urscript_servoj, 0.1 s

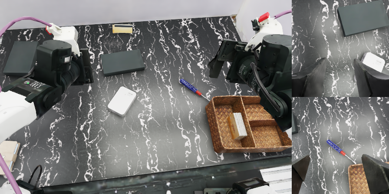R joints 12 64 60 -26 8 13, 345 -247 257, 88 3 -48, -2 -99 -10, 90. L joints -22 79 55 -9 -12 -17, 380 180 166, 83 -11 -55, -3 -99 15, 47. Camera 3 18 708, 46 -6 -89, -2 -100 6
servoj([0.2176, 1.1122, 1.0509, -0.4487, 0.1479, 0.2209]) # right
rq_move(2) # right
servoj([-0.3889, 1.3755, 0.9524, -0.1631, -0.2180, -0.3007]) # left
rq_move(124) # left

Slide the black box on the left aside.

servoj([-0.4396, 1.4975, 1.0569, -0.1010, -0.2684, -0.3130]) # left
rq_move(167) # left
